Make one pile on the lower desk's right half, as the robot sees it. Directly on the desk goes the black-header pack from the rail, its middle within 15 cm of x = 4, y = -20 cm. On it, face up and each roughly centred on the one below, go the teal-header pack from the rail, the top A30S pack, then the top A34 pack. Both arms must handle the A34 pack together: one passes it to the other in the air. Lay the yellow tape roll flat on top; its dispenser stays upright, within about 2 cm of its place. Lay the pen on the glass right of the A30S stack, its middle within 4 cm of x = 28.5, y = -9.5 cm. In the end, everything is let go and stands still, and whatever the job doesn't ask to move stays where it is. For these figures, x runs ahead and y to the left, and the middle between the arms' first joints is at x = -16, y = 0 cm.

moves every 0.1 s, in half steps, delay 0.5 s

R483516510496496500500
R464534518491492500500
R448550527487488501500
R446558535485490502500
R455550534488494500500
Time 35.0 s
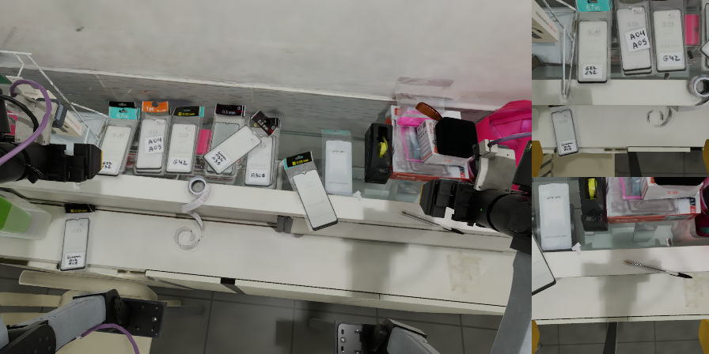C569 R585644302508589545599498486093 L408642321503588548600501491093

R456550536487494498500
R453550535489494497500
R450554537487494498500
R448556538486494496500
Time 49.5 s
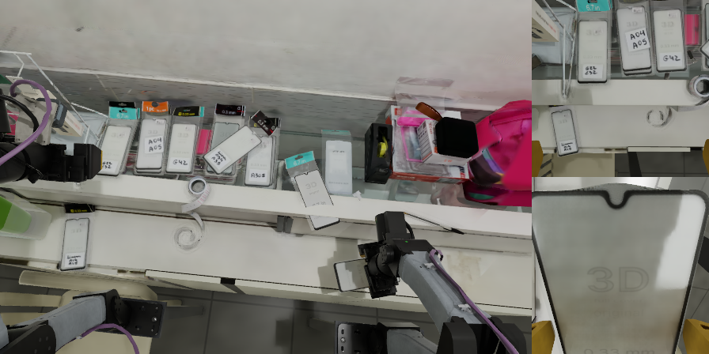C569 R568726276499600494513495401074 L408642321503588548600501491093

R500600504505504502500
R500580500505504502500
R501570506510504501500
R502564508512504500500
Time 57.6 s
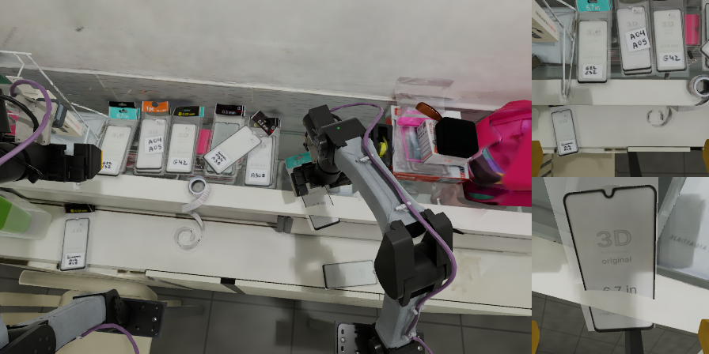C569 R533699325503600496597499526093 L408642321503588548600501491093

R485518518508492502500
R485514518508492502500
R485510515508492502500
R485506515508492502500
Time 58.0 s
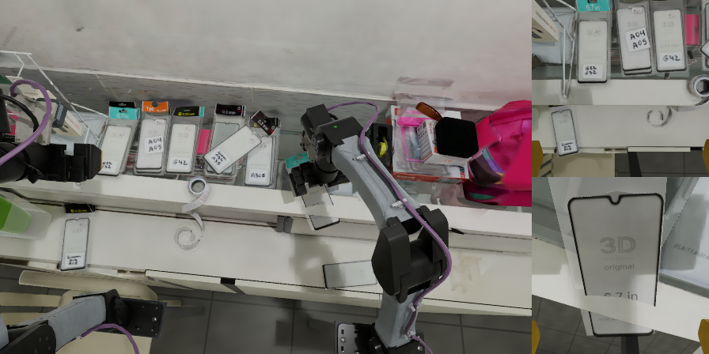C569 R533700325503600495596499528093 L408642321503588548600501491093

R487506514506492503500
R486506512505492502500
R488506511505492502500
R490506510505494502500
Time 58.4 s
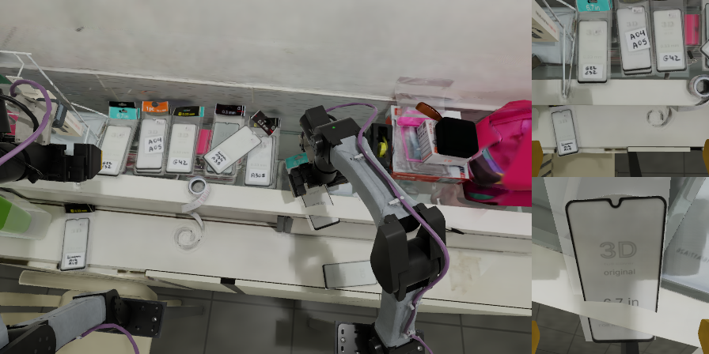C569 R533702326503600495596499528093 L408642321503588548600501491093

R493502508
R498502505
hold
hold
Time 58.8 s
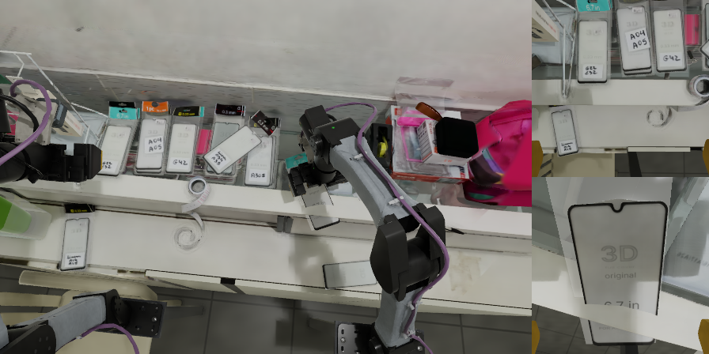C569 R532702327502600496595499530093 L408642321503588548600501491093

hold
hold
R506518494
R509534491
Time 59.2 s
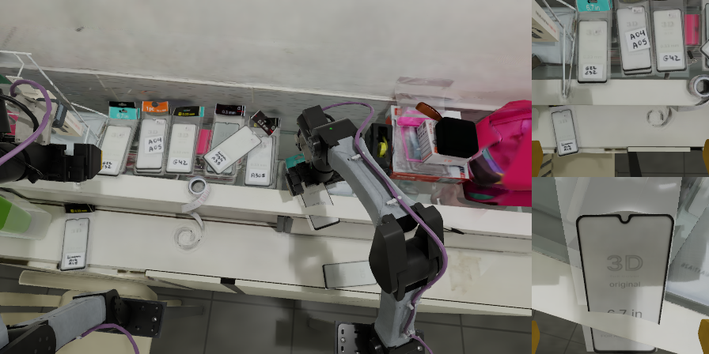C569 R531702328502600499595499532093 L408642321503588548600501491093

R512542489
R510534497
R505516509508500502500
R502510512508502502500
R502506512508502502500
